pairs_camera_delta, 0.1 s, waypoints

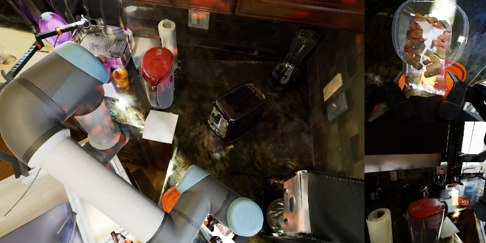R 118 295 728, -6 32 94, -68 68 -28, 67. Camera 962, 0 -48 -88

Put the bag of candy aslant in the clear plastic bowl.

position x=+2 y=+35 z=+61 rotation rx=-0.1 ry=+0.1 rz=+0.0 grip=-13
